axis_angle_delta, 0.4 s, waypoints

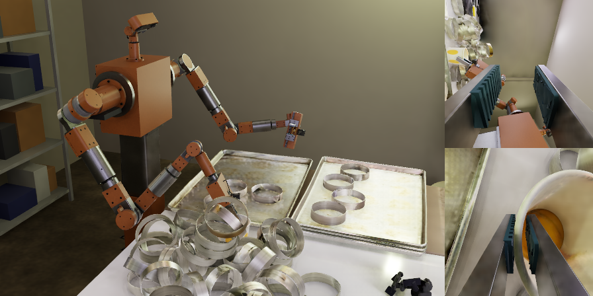R 485 -209 52, 53 -4 -84, 26 -94 21, 10. L 560 273 237, 11 -95 30, 13 32 94, 31. Camera 948 -1611 853, -32 88 -34, 94 34 0

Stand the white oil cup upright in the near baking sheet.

right position: 0.0 0.0 1.5; rotation: -0.63 -0.38 -0.68 0.1; gripper: 0.8
left position: -0.1 -0.3 0.0; rotation: -0.85 -0.52 0.09 0.5; gripper: 3.2
